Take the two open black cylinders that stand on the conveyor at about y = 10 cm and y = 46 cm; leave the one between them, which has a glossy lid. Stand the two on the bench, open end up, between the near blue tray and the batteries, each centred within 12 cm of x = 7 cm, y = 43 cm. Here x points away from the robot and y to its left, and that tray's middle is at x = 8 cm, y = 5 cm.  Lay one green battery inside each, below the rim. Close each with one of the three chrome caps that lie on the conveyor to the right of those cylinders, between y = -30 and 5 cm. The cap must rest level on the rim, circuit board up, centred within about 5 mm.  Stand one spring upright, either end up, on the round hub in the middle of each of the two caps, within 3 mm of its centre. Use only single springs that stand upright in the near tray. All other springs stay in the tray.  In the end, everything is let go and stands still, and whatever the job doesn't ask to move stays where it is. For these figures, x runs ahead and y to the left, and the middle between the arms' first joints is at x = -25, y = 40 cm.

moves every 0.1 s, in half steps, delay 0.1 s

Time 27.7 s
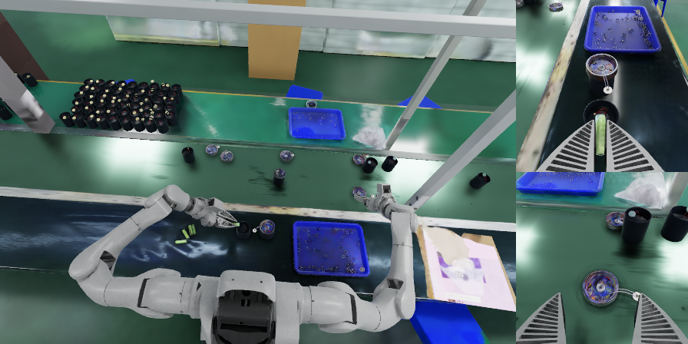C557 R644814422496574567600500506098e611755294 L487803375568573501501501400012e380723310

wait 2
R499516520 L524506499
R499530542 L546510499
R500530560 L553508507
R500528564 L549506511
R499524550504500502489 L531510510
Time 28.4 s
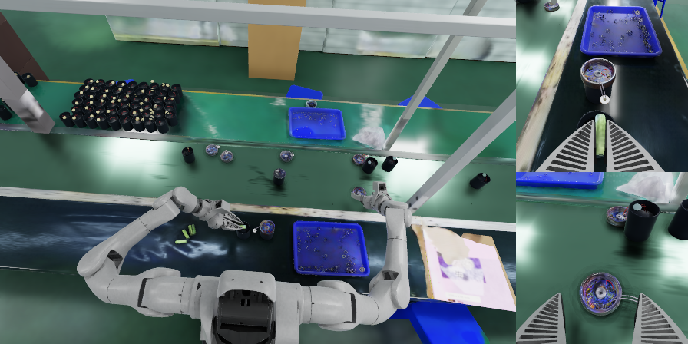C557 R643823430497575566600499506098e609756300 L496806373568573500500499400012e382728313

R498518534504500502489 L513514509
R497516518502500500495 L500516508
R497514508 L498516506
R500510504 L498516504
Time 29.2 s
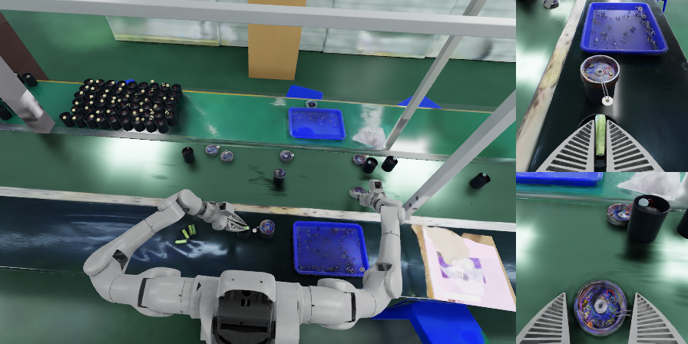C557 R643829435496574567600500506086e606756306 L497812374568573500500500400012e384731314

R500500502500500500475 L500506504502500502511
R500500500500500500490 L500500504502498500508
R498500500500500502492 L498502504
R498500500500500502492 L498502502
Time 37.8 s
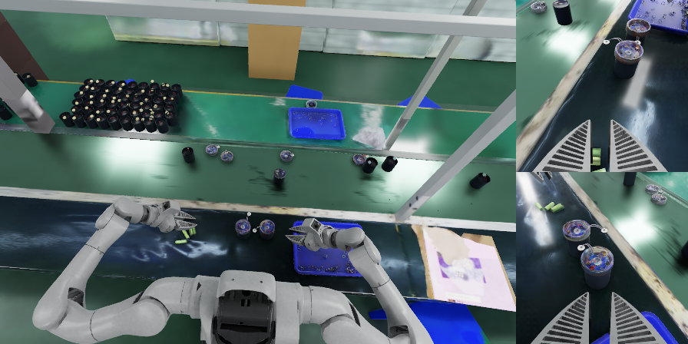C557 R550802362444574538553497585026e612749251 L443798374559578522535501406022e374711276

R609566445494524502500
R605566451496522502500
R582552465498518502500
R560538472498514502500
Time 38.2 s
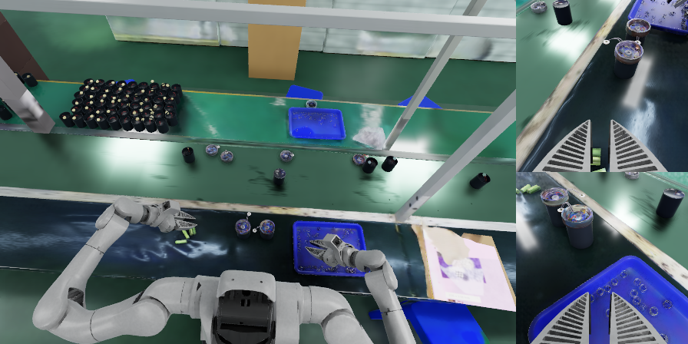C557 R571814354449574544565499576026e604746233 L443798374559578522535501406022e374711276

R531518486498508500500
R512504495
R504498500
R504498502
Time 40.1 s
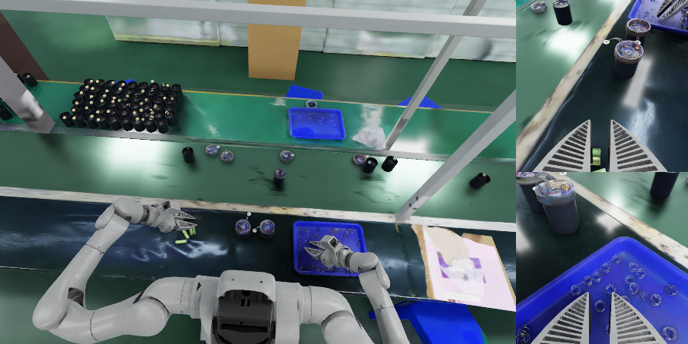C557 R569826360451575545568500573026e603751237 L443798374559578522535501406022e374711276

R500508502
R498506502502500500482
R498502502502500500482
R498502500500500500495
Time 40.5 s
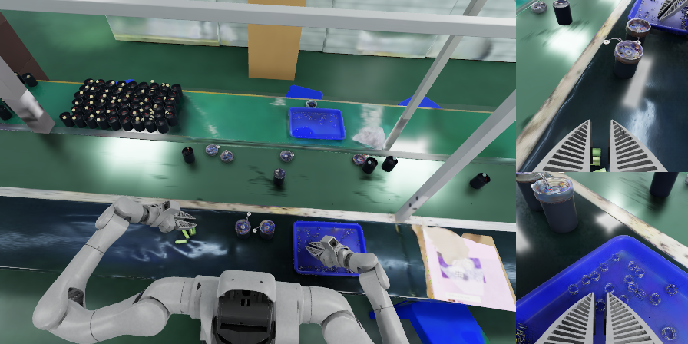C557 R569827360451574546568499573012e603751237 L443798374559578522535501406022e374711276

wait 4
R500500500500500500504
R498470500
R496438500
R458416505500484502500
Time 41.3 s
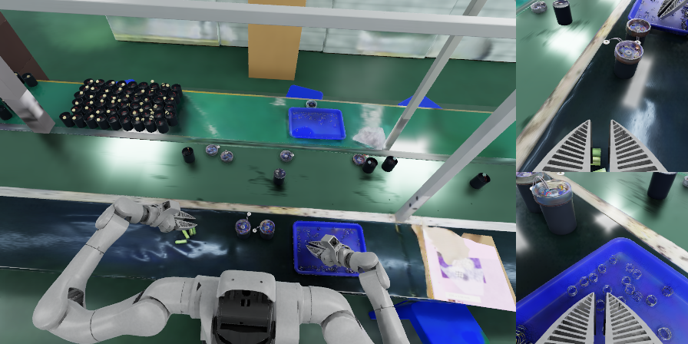C557 R570821361452574547569499573012e605750240 L443798374559578522535501406022e374711276

R422414509498470502500
R395418526500460500500
R380424535502454500500
R376442538504456500500
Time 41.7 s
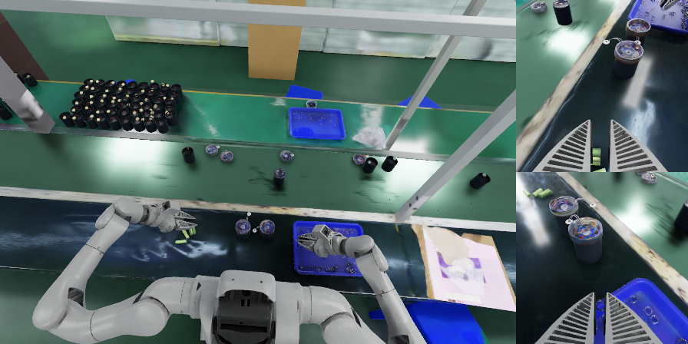C557 R549807363441574531548502588012e613749255 L443798374559578522535501406022e374711276

R382454543506460500500
R399466546506470498500
R417470553508476498500
R411476552506478500500
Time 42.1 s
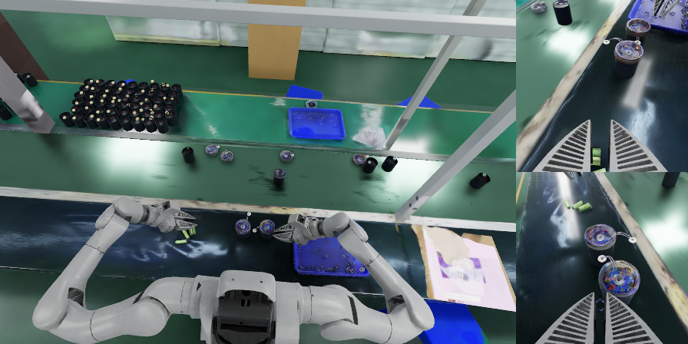C557 R525805366435575514525503597012e618749281 L443798374559578522535501406022e374711276

R405478554508480500500
R419474555510484499500
R428474542506486502500
R460482527504494502500
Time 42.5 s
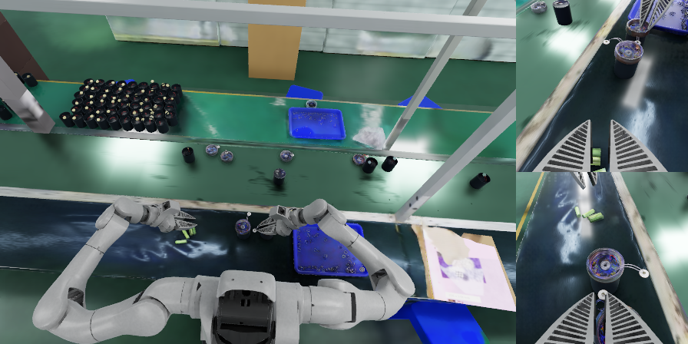C557 R509805372434575507512501599012e613752298 L443798374559578522535501406022e374711276

R485484517
R498494504
R500496504
R500496504
R498496502
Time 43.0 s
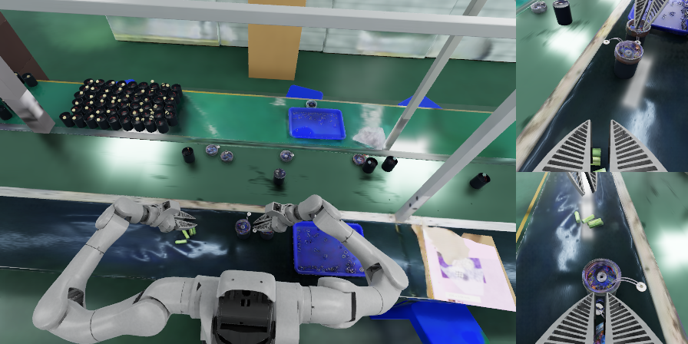C557 R507803374434575508512500599012e611754302 L443798374559578522535501406022e374711276

hold
hold
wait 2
R474502504
R446506507
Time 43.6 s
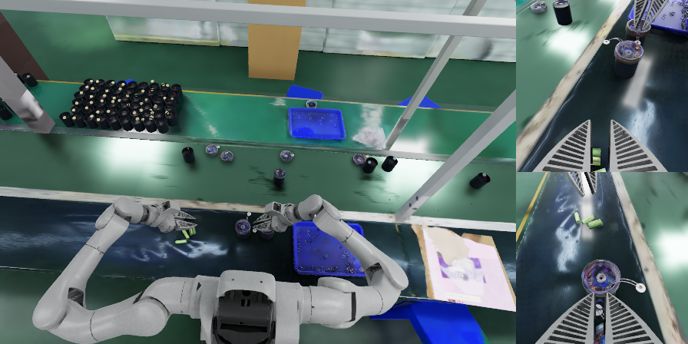C557 R506803375434575509512499599012e609755303 L443798374559578522535501406022e374711276

R434504508
R438502510
R456508509
R474512504
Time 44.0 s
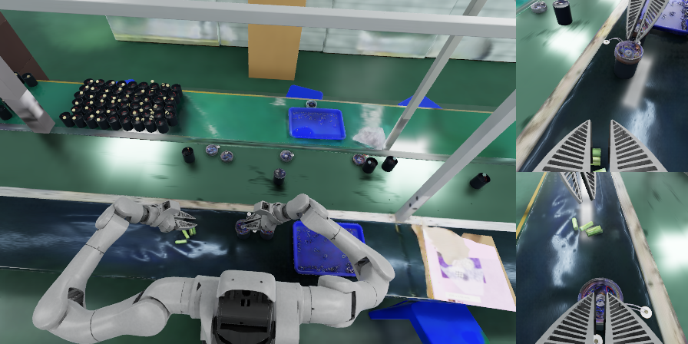C557 R494805376434574509512499599012e602758308 L443798374559578522535501406022e374711276

R490516501
R496516498
R498514496
R498512494
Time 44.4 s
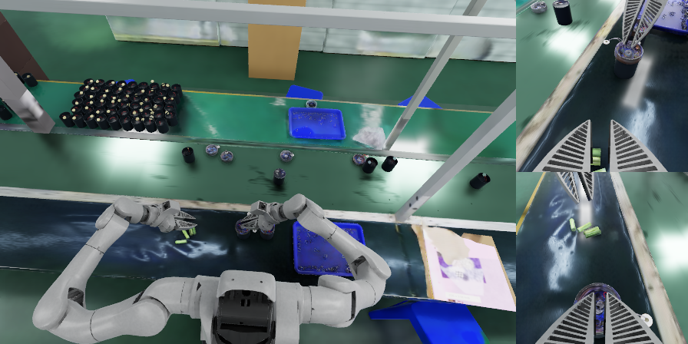C557 R493806377434574509512499599012e601759309 L443798374559578522535501406022e374711276

R498510494
R498508494
R498508494
R500506494
R500506494
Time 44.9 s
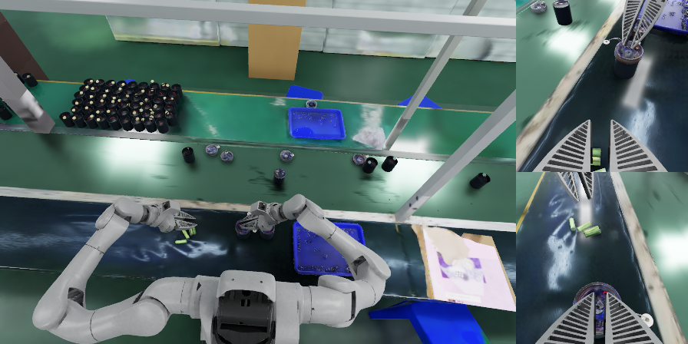C557 R493807377434574509512499599012e601759309 L443798374559578522535501406022e374711276

R500504496
R500504496
hold
hold
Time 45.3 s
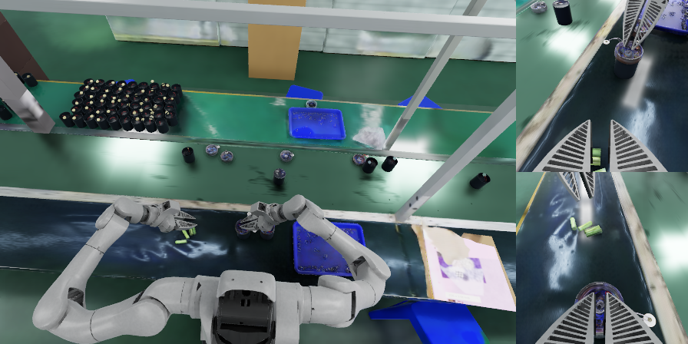C557 R493808376434574509512499599012e601759308 L443798374559578522535501406022e374711276

hold
hold
R500500500500500500514
R500500500500500500512
R500500500500500500508
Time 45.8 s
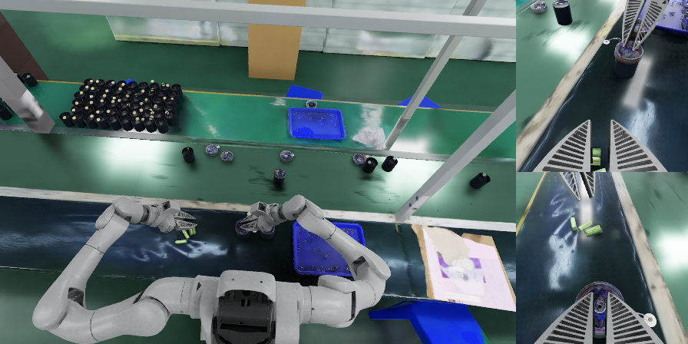C557 R493808376434574509512499599022e601759309 L443798374559578522535501406022e374711276

hold
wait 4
R500472500
R502446500
R542444495500506500500
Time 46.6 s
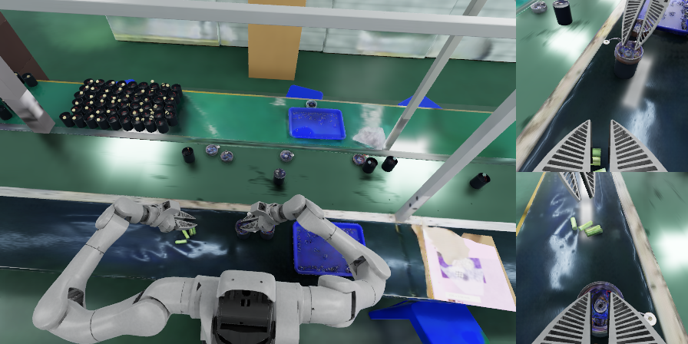C557 R494804376434575509512500599022e603758307 L443798374559578522535501406022e374711276

R581460489498514498500
R615492475496518496500
R626506468494520496500
R624518460492520495500
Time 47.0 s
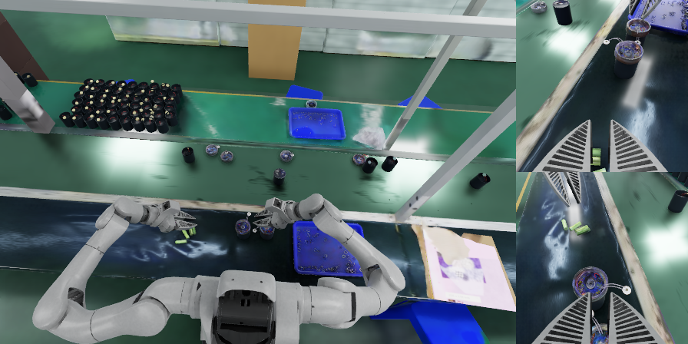C557 R515796377436575518525498597022e611754298 L443798374559578522535501406022e374711276

R616518459492518495500
R610518461492518497500
R606520457492518497500
R612526457492518498500e516474397
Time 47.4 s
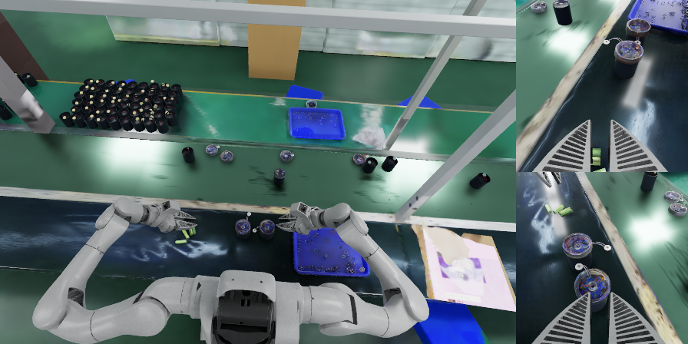C557 R539796374442577527539498592022e618748279 L443798374559578522535501406022e374711276

R618532459492520498500e506478397
R624544460490522497500
R622548462492522497500
R620550469494522498500
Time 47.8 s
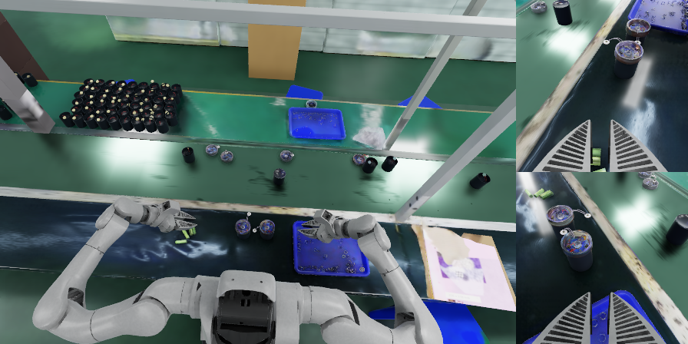C557 R565801369449580533552499585022e619745261 L443798374559578522535501406022e374711276

R618554469494522498500
R617552475496520498500e491486444
R611550477496520498500e495482454
R585542481496516498500
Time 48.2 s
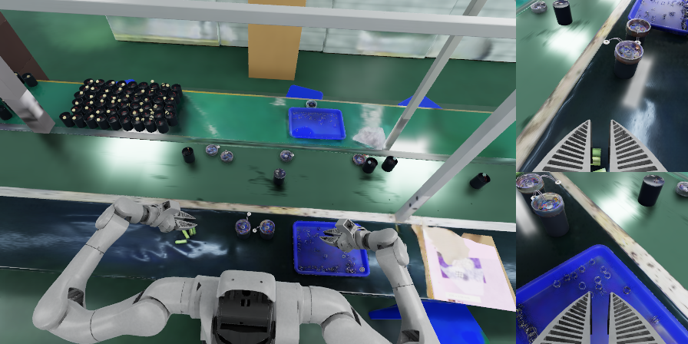C557 R589811365456581537564500577022e616744251 L443798374559578522535501406022e374711276

R559528486498512500500
R534512496500506498500
R514502497e502492494
R506498500
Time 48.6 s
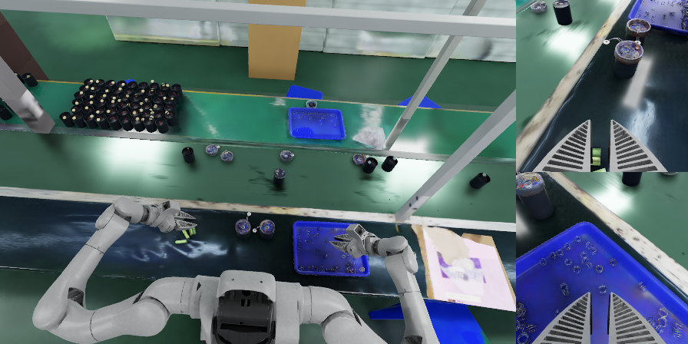C557 R597815363458582539568500573022e616743247 L443798374559578522535501406022e374711276

R500498500
R498496502
R498496502
R498496502
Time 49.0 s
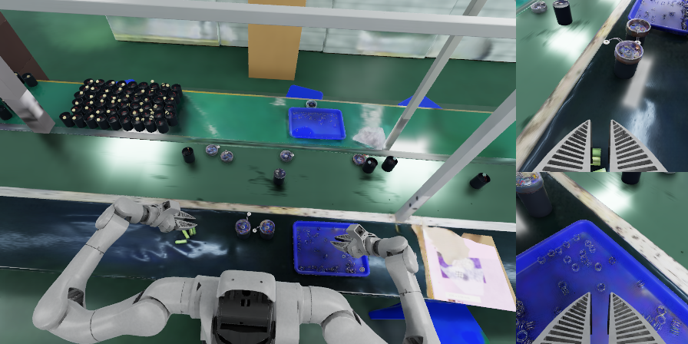C557 R597815363458582539568500574022e616742247 L443798374559578522535501406022e374711276

hold
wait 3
R485516517500500500509
R468534534500500500509
R466538538502500500505
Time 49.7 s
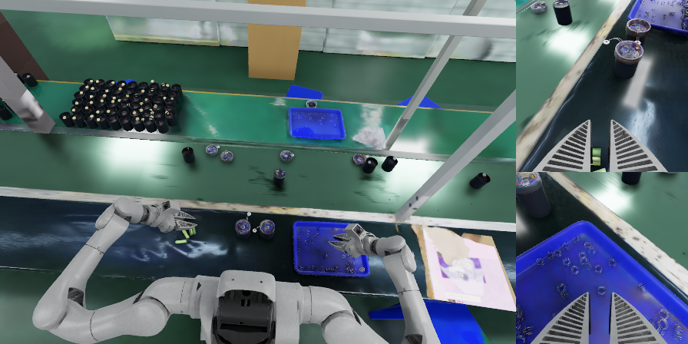C557 R593819365458582538568500574030e616743249 L443798374559578522535501406022e374711276

R474534538
R487528523
R497522512
R498518504
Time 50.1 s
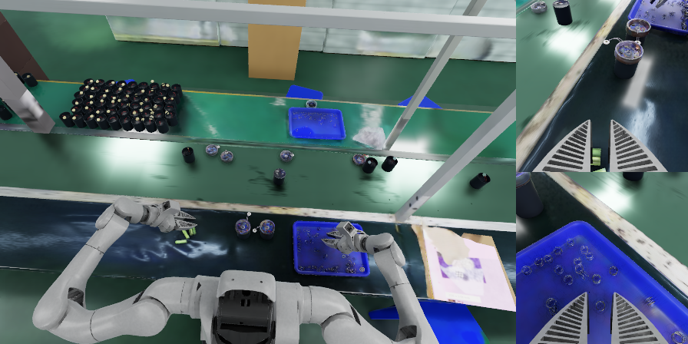C557 R590825370458582539568500573031e616745253 L443798374559578522535501406022e374711276

R500514502
R502510502
R502510502
R502508502500500500477
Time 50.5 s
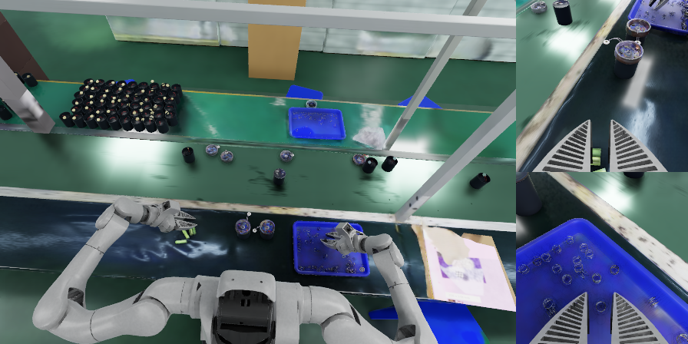C557 R589827370458582539568500573031e616746253 L443798374559578522535501406022e374711276

R504504502500500500477
R502502502500498500493
hold
hold
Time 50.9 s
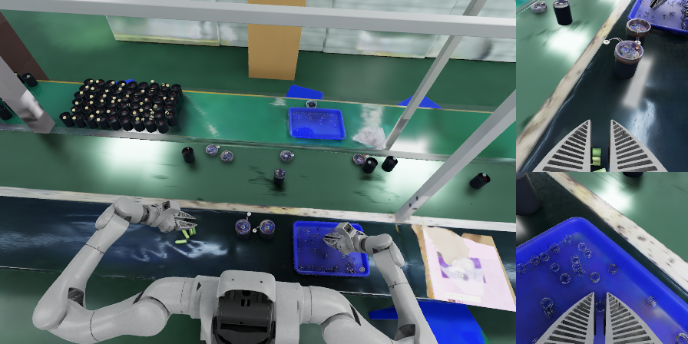C557 R590827370457582539568500573012e616746253 L443798374559578522535501406022e374711276

hold
R500502498500500498504
hold
R500476500
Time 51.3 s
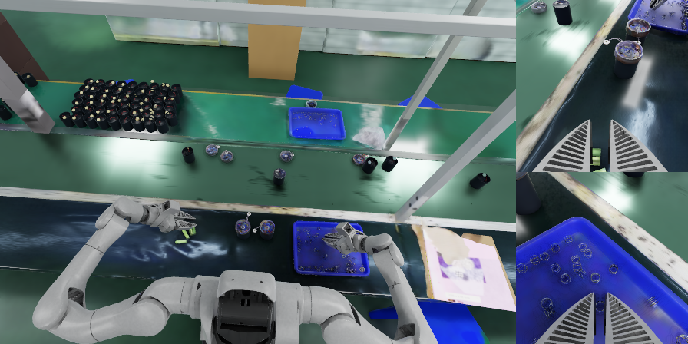C557 R590827370458582539568500574012e616746254 L443798374559578522535501406022e374711276

R502450500
R474432498500494502500
R446426495498486502500
R414432497498478500500
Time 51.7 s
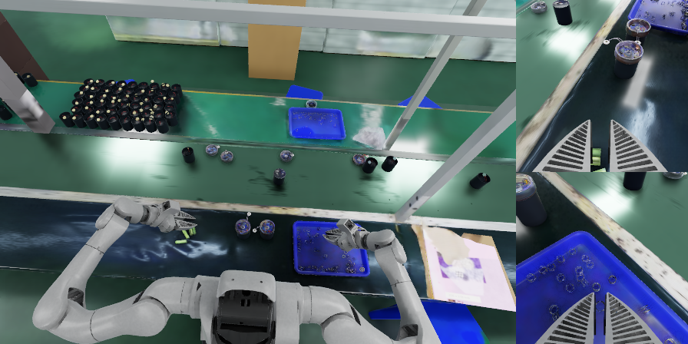C557 R586815370456582537565500576012e618744256 L443798374559578522535501406022e374711276

R390440503500472500500
R378452504500472500500
R378458506500472500500
R382466511502474500500
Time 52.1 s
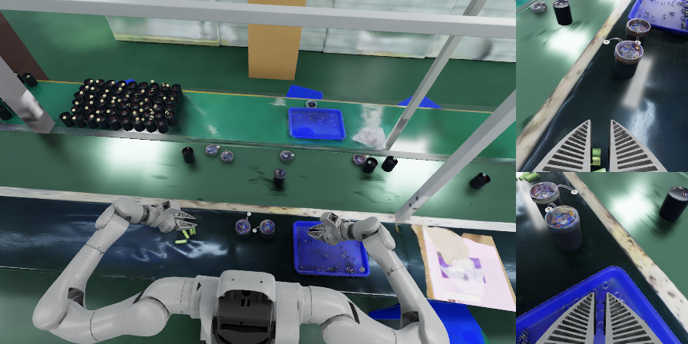C557 R562807369449582527549502587012e622740267 L443798374559578522535501406022e374711276

R385472515504476498500
R399478518506480498500
R417476523508484498500e493518579
R435478522506488498500e482536565
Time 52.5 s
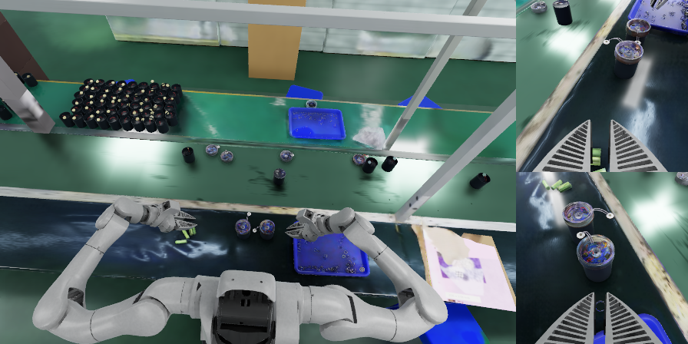C557 R541806369446582518536503593012e624738281 L443798374559578522535501406022e374711276

R441474526506492500500
R469478520506496500500
R491484517
R500496506
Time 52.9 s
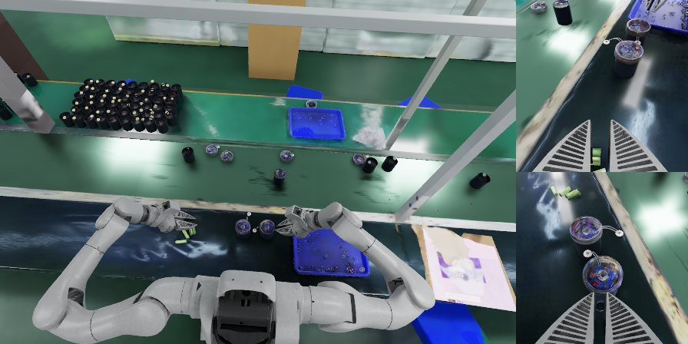C557 R533803371446582518532501595012e622742289 L443798374559578522535501406022e374711276

R500498504
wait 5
R477502509
R451504517
R442496528
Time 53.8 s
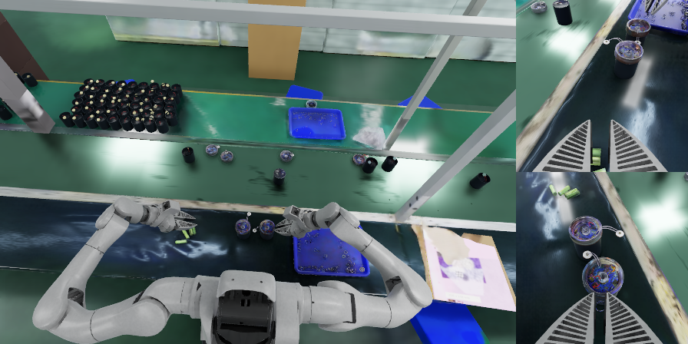C557 R529805372446582517532501595012e619745293 L443798374559578522535501406022e374711276

R444492532
R459500523
R477506515
R492512506
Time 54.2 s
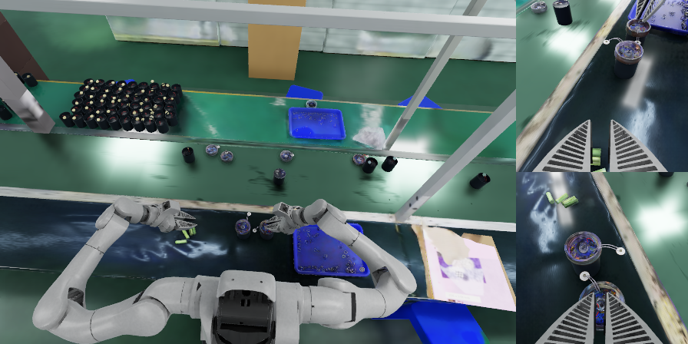C557 R520806376446582519532499595012e614750300 L443798374559578522535501406022e374711276

R496512502e506490502
R498510500e510488499
R502506500
R500506496
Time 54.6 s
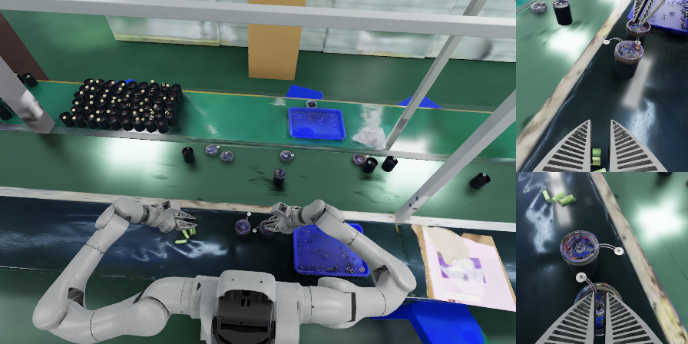C557 R520807377446582519532499595012e615749300 L443798374559578522535501406022e374711276

R498504494
R498504494
R498504494
R498502494
R498502494
R498502496
hold
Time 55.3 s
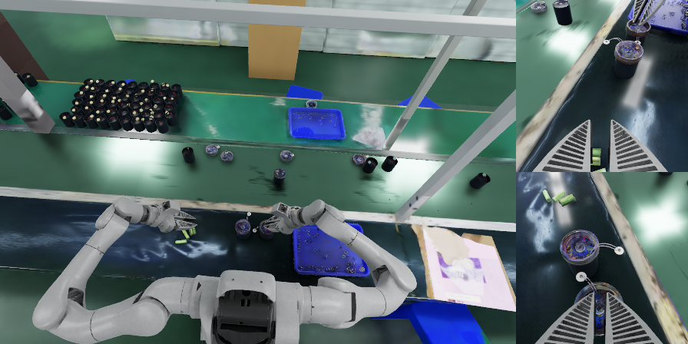C557 R520808377446582519532499595012e615749300 L443798374559578523535501406022e374711276

hold
hold
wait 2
R500500500500500500514
R500500500500500500512
